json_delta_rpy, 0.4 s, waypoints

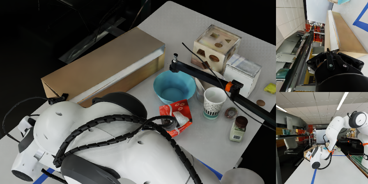R 708 -164 147, 39 -92 -9, -17 2 -98, 4. Camera 3 344 1132, 39 -53 -76, -80 -59 0

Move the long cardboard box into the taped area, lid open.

{"arm": {"position": {"x": -104.9, "y": 82.0, "z": 10.5}, "rotation": {"roll": 0.6, "pitch": 0.6, "yaw": 12.1}, "grip": 0.00}}
